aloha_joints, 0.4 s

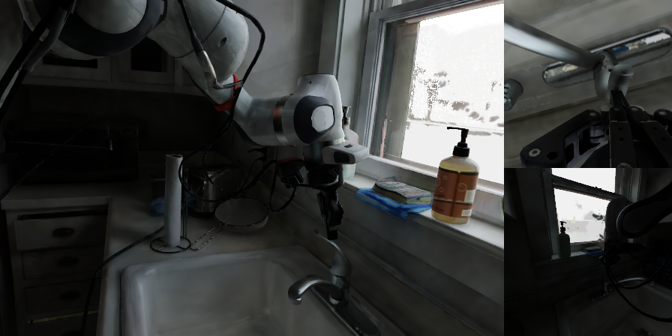R joints 4 20 3 -100 -11 129 46, 687 49 189, 18 -12 -98, 53 85 0, 0. Camera 124 -420 483, 56 80 -21, 82 -57 6
[0.067, 0.349, 0.046, -1.749, -0.200, 2.253, 0.807, 0.00]

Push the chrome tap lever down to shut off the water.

[0.068, 0.322, 0.051, -1.809, -0.195, 2.286, 0.814, 0.00]
